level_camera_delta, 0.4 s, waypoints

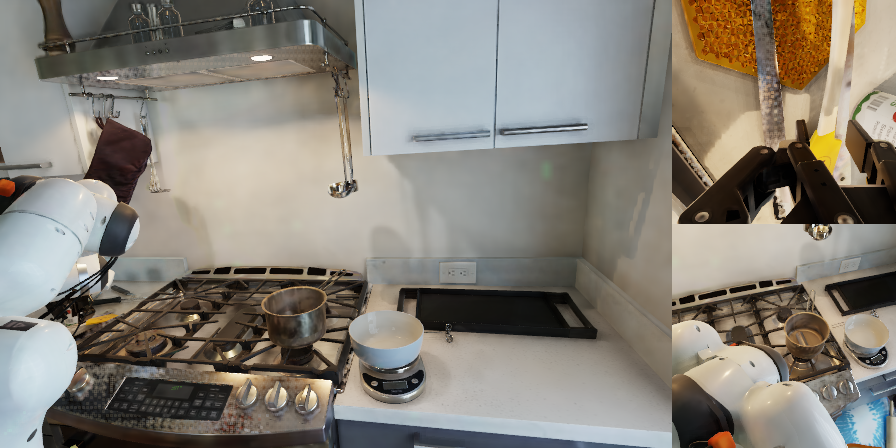R -853 517 1070, -42 85 32, -72 -53 45, 35. Camera 587, -2 25 97, 100 8 0

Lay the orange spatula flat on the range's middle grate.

R466541524501497513499
